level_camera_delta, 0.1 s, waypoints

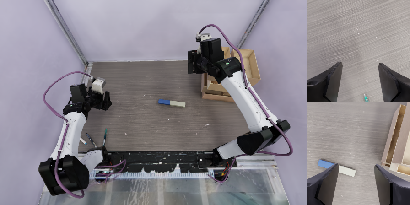R 192 544 506, -9 59 80, 99 -1 12, 60. L -290 701 409, 26 65 71, 94 -1 -34, 59. Camera 856, -2 87 49, 100 3 0

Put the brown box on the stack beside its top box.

R497506500498502499499 L499500500500499500501
